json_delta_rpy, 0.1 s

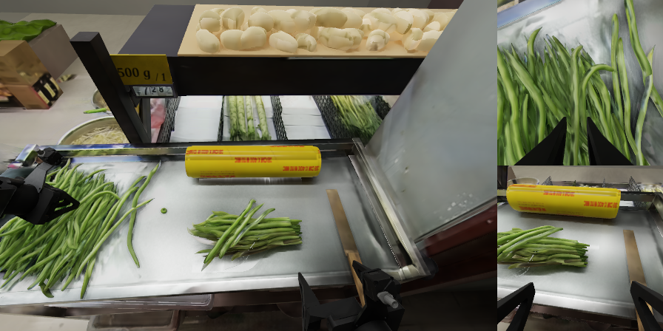R 438 -329 128, 87 14 -48, 16 -99 0, 99. L 617 214 69, 39 -17 -90, -40 -92 0, 21. Camera 367 -176 523, 61 -5 -79, -4 -100 3

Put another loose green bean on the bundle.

{"right": {"grip": 1.00}, "left": {"position": {"x": 0.0, "y": -0.1, "z": -0.6}}}
